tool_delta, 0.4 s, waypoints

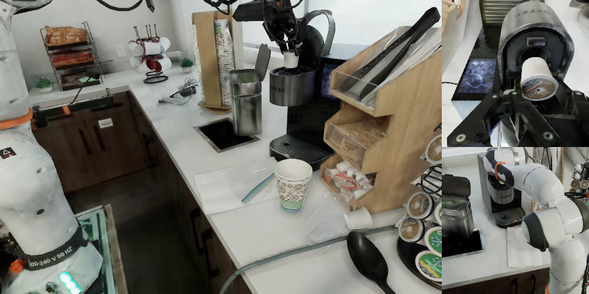R 190 138 780, 35 91 23, -55 0 84, 49. Camera 488, -5 49 87, 100 10 0

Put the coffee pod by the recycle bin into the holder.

R508501514500500500461
